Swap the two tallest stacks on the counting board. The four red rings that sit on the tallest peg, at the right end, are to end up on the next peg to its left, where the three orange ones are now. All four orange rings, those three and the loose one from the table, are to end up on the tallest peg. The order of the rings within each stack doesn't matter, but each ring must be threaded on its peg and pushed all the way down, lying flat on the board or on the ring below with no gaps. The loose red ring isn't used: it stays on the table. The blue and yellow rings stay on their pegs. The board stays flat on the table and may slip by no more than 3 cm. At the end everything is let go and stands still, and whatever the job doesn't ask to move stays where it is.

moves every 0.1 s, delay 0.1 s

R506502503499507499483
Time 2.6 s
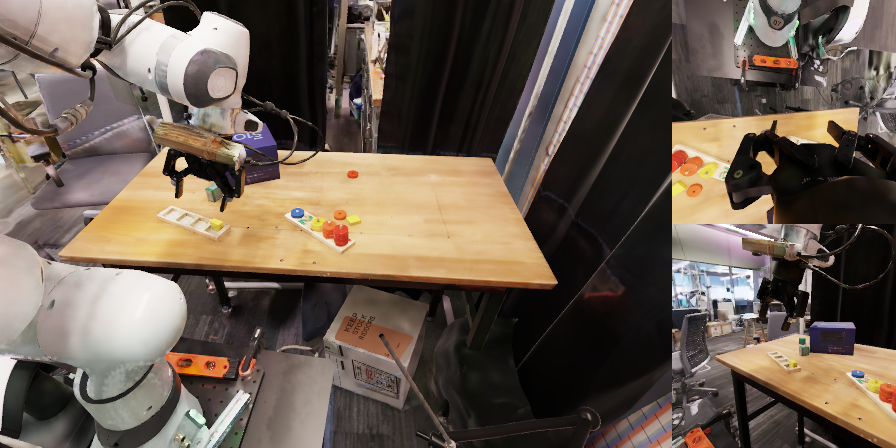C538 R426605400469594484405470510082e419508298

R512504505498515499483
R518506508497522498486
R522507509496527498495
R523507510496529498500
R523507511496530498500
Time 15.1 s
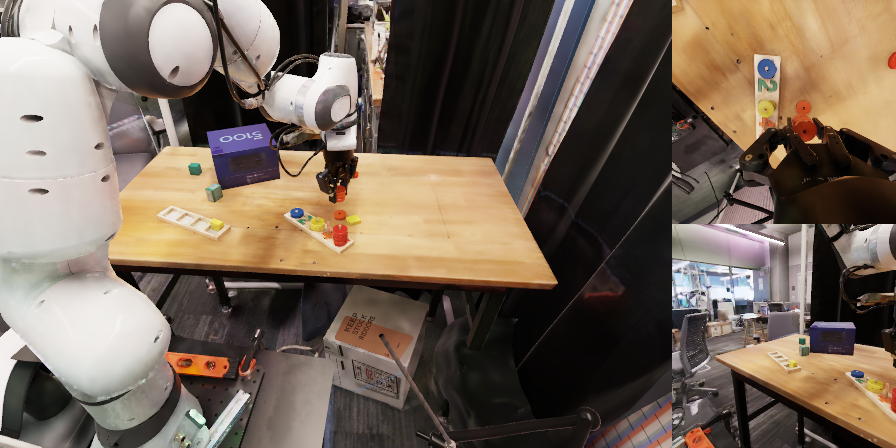C538 R497632448498600501562500578036e441516355

R508513512
R508509511
R508508510
R507508509
R507508509
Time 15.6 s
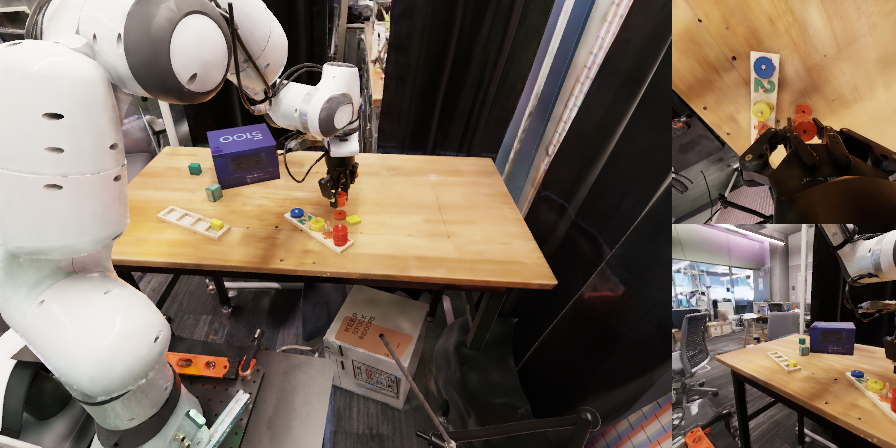C538 R498637449497600500561502579036e443518358

R506509508
R506506508
R506504507
R506501507
R506500507
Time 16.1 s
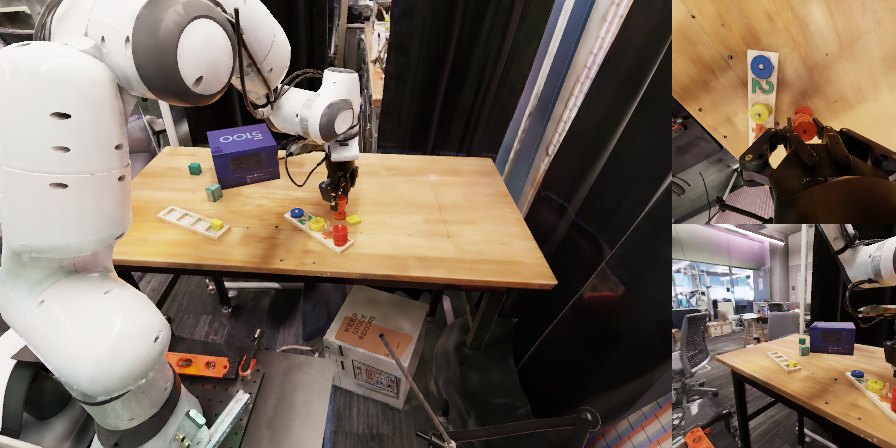C538 R498639449497600500561502579036e443519359

R506499507
R506499507
R506499506
R504500504
R503501502
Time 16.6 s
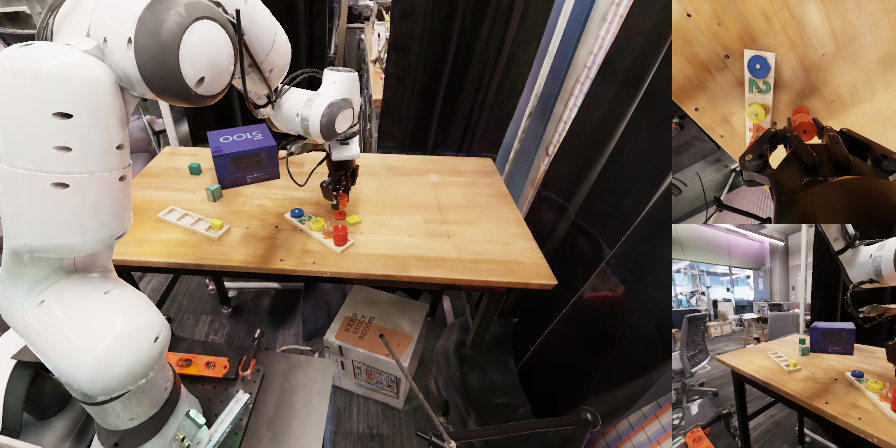C538 R499639451498600501560500580036e444519359

R502501501
hold
hold
hold
hold
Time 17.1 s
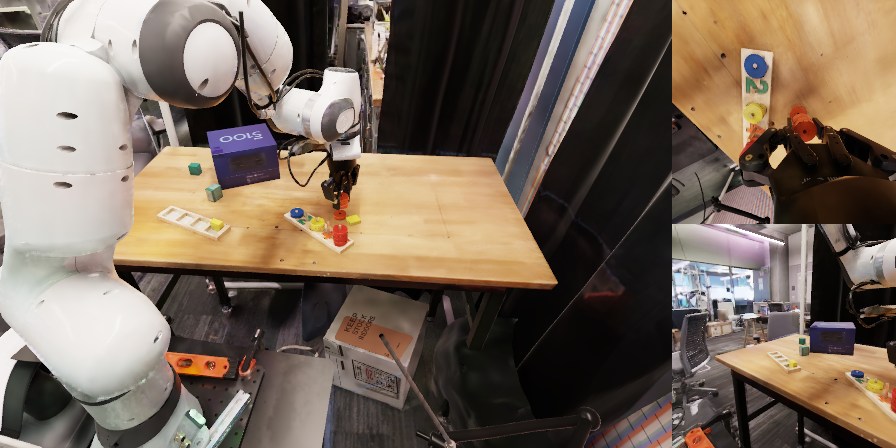C538 R499639451499600501560500580036e444520360

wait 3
R498504500
R498507501
R497510501
R498511501
R498511501
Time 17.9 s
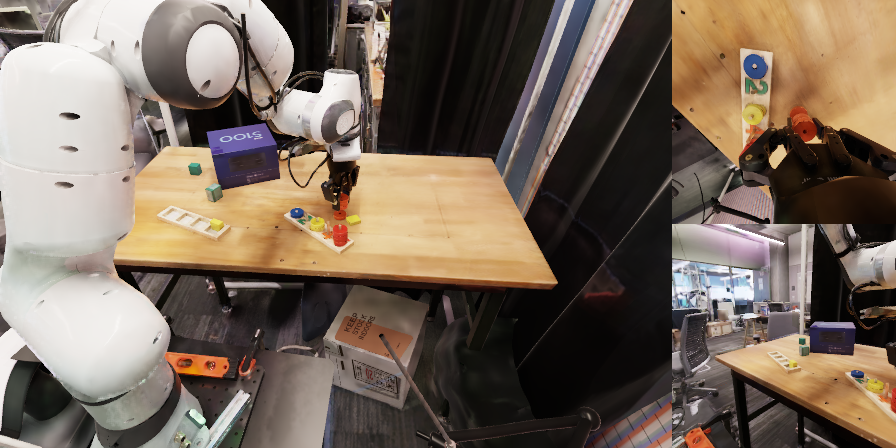C538 R499641451498600501560500580036e445520360

R498511501
R498511501
R498509501
R498507500
R498504500
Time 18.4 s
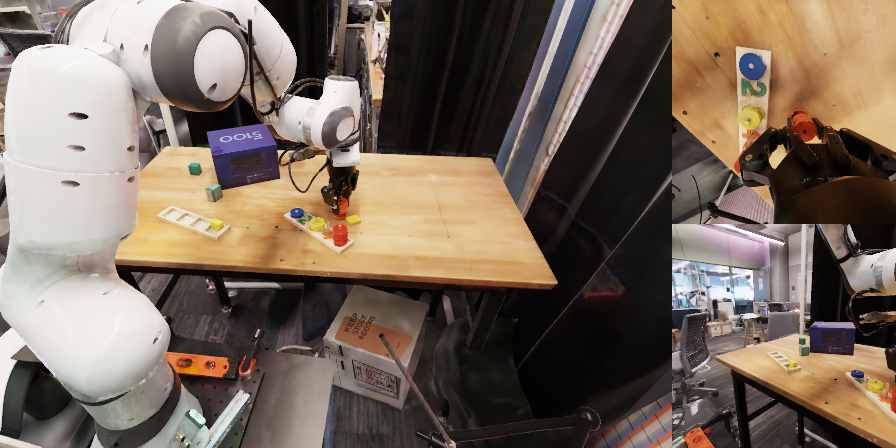C538 R499644452498600501560500580036e445521362

R498502500
R498501500
R498501500
R498501499
R498501499
R498501499
R498501499
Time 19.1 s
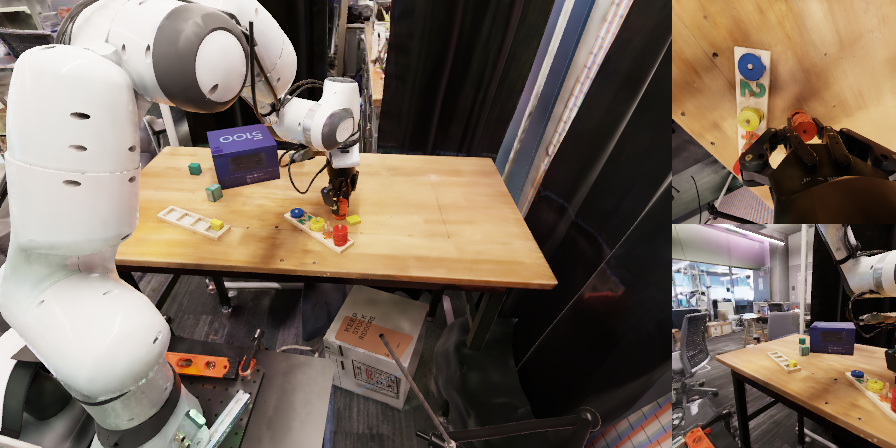C538 R499645452498600501560500580036e445522362

hold
hold
R501499498
R502499498
R501499499
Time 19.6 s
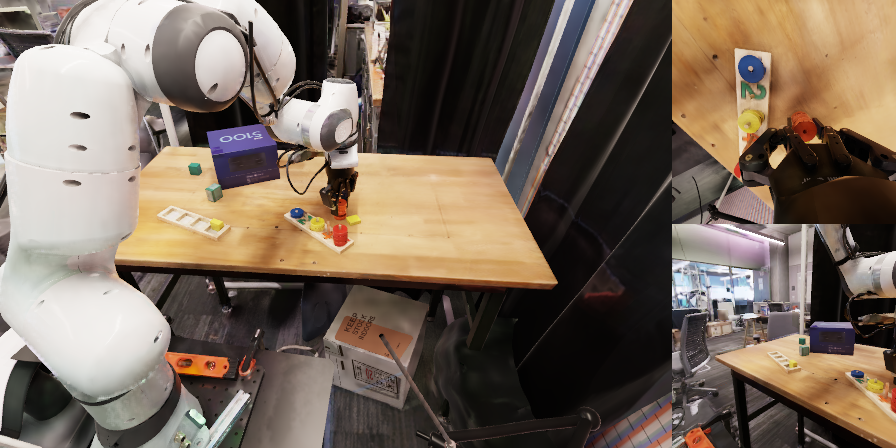C538 R498645452498600501560500580036e445522362

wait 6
R500501499
R500503500
R500503500
R500502500
hold
hold
hold
hold
R500503500
R500505500
R500505500
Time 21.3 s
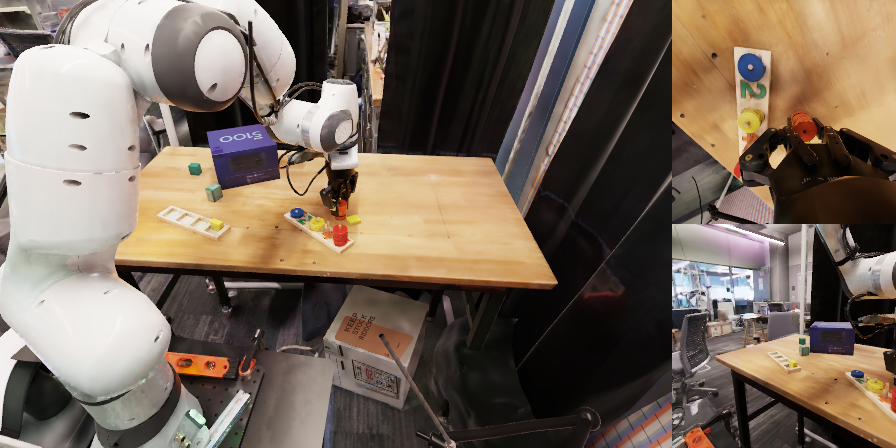C538 R498646451499600501560500580036e445522362

R500504501
R501503501
R501502502
R501502502
R501502502
R501502502
R501501502
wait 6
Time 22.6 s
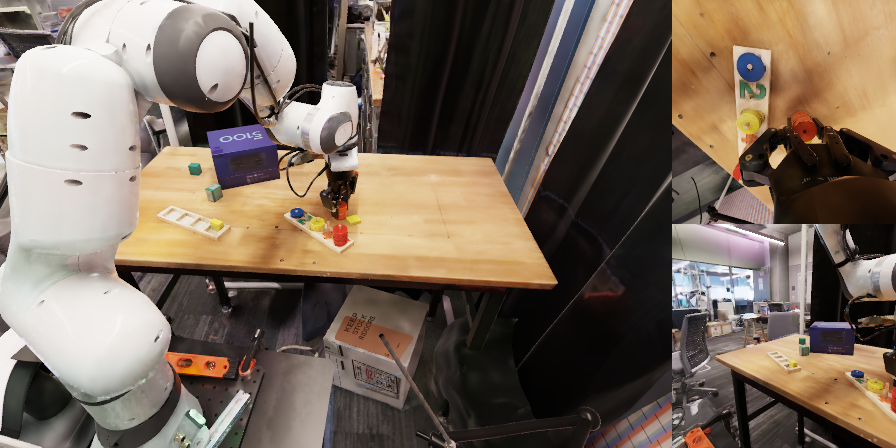C538 R498646452499600501560500580036e445522362

hold
hold
hold
hold
R499500499500500500519
R499500499500500500519
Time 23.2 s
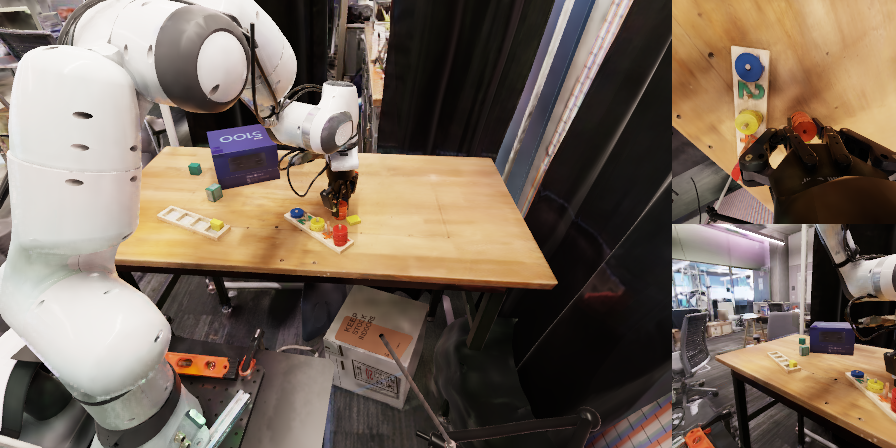C538 R499647452499600501560500580036e446522363

R499500499500500500519
R500499499500500500513
R500497500500500500505
R500496500
R500496500
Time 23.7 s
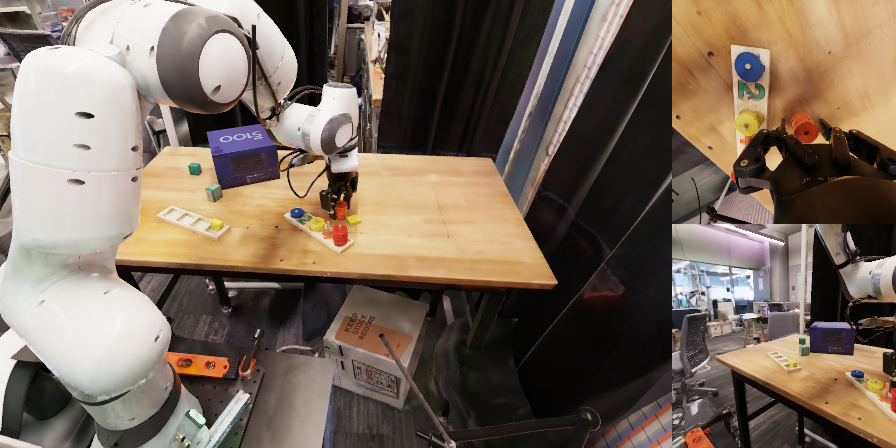C538 R499647452499600501560500580055e446522363

R500497499
R499497499
R499497498
R499498498
R499498498
R499498498
R499499498
R499499498
R498500498
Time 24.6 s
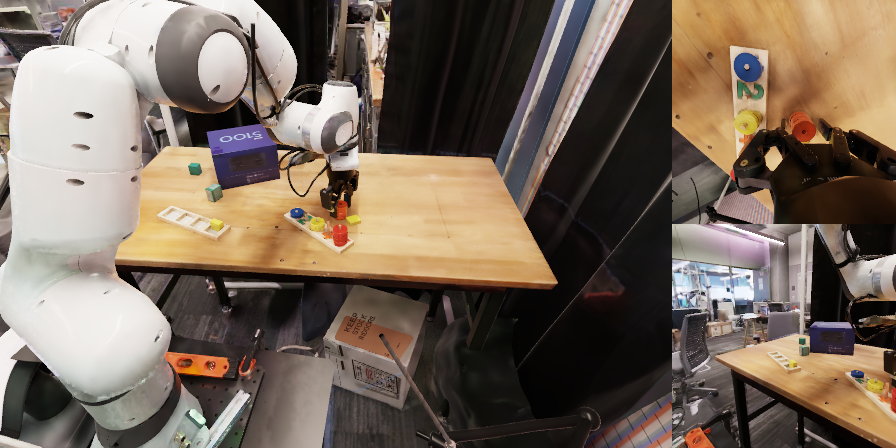C538 R499646452499600501560500580055e445522363

R498500498
R498500498
R499500498
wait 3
R497492499
R495485499
R496471499
R497460499
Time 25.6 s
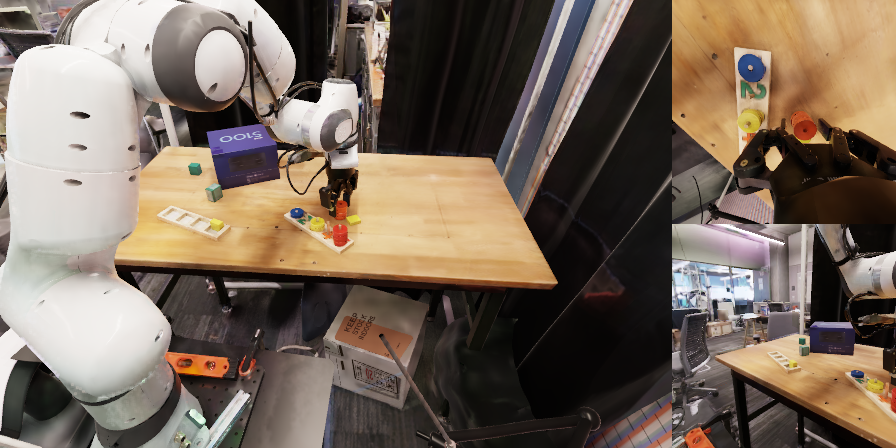C538 R498644452499600500560500580055e444521361

R498458495
R500460491
R501470486501493500500
R501480481501485501500
R500489475500479501500
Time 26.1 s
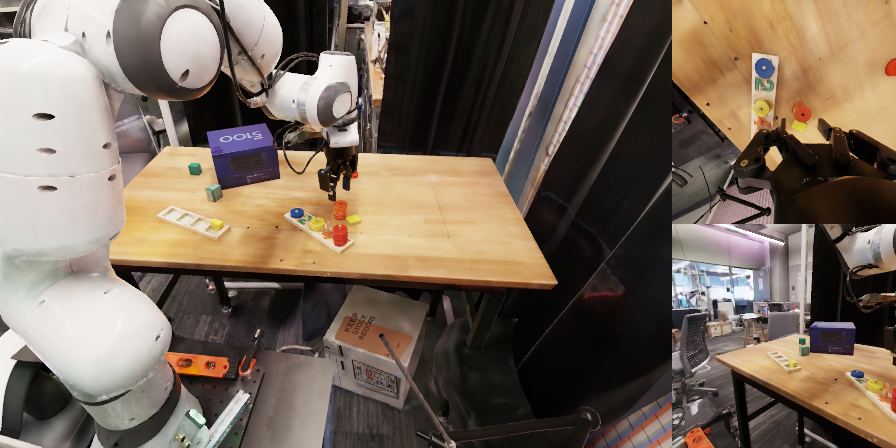C538 R498629448500600500556500583055e440516355

R500495469500476501500
R501498465501475501500
R502499462501474501500
R502499462502474501500
R502500466503475501500
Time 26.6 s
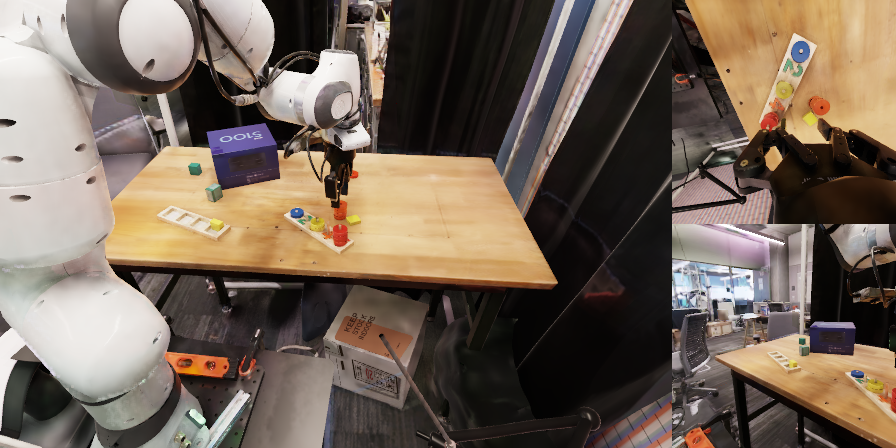C538 R498628436498600497527503596055e437512348

R501500476503481500500
R501500481504484499500
R501501485504486499500
R502501487504488499500
R503501489503490499500
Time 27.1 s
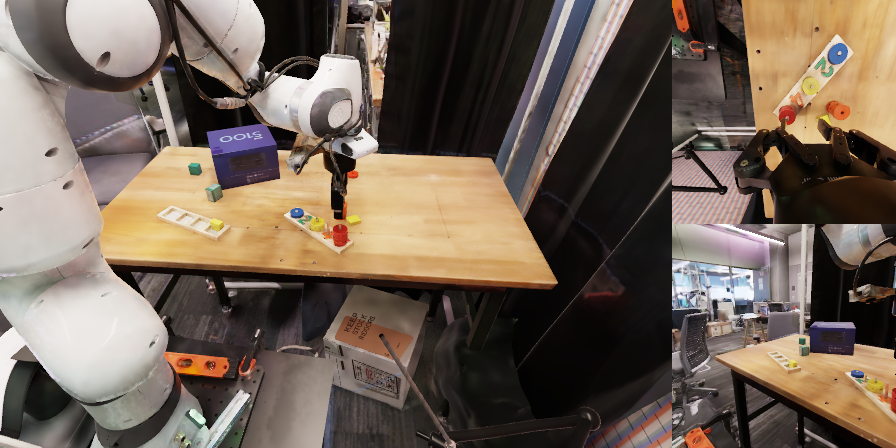C538 R497628427498600497505503600055e434509342

R504500492503492499500
R505500494503492499500
R505500494504493499500
R506501494504493499500
R506501495504494499500
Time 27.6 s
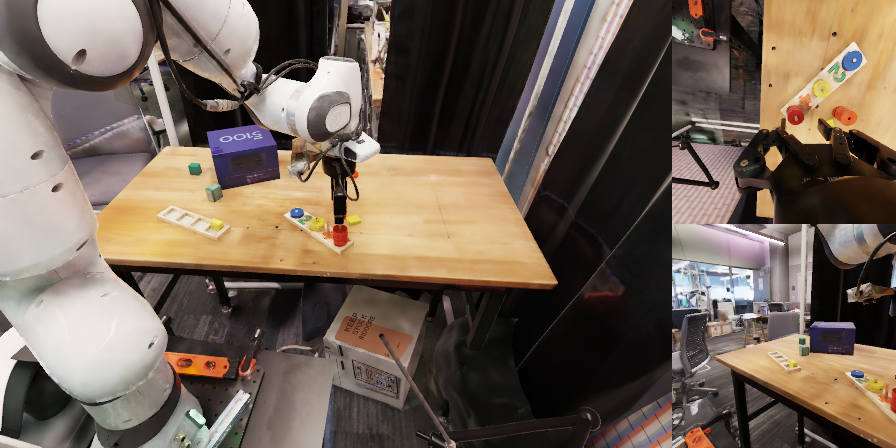C538 R497628422497600497495503600055e433509339

R505501498503496499500
R505500501503498499500
R505500503503499499500
R505500504503499499500
R505501504503500499500
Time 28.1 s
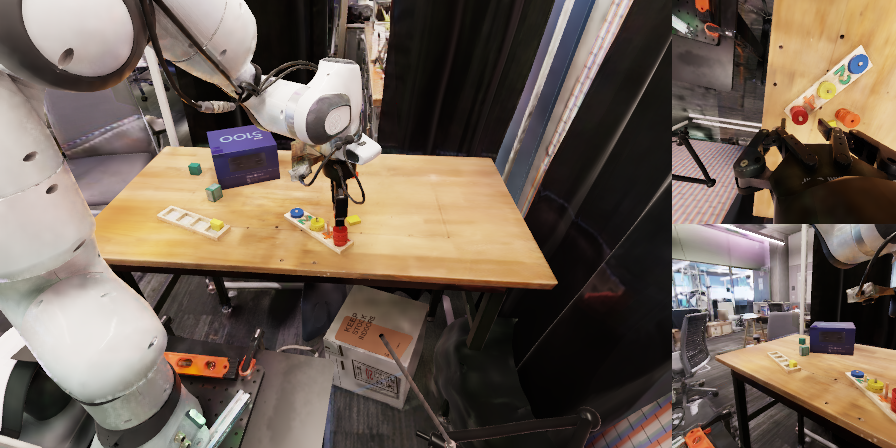C538 R497628421497600497492503600055e432508338

R505501504503500499500
R505501503
R503501503
R501500502
R499500502
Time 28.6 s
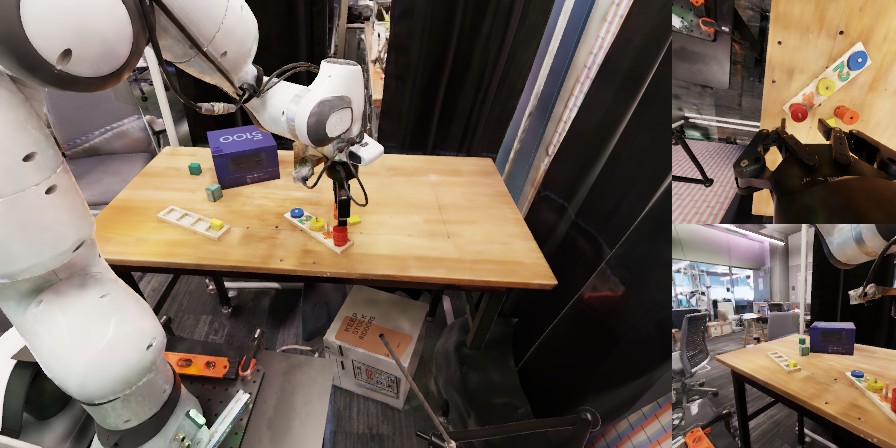C538 R499628421498600500492500600055e432508338

R499500502
hold
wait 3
R499507500
R498514500
R498522500
